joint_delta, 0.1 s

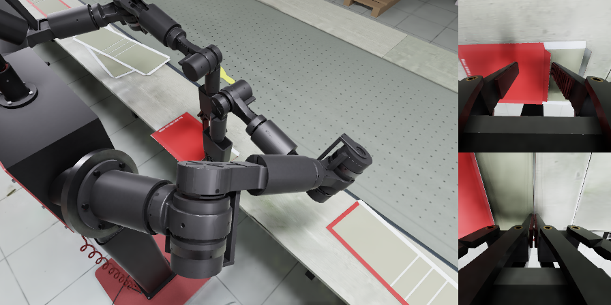R joints -39 59 43 -115 65 97 88, 292 -147 18, 0 10 -100, 0 -100 -10, 2. L joints -17 95 10 -57 -112 77 -82, 380 -35 61, -1 7 -100, -2 -100 -7, 60. Camera -74 -587 893, 42 43 -80, 71 -70 0

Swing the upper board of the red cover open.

R499499497501500505502498 L529545520550502480510501
